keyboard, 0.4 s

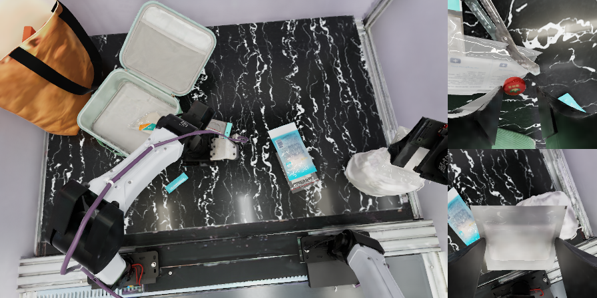R 399 497 105, 21 75 63, 95 0 -31, 85. L -85 740 150, 26 97 -4, -3 -4 -100, 43. Camera 768, 0 97 23, 100 0 0

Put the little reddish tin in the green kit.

R> x6 L> d1 r4 s2 k1 e1 x1
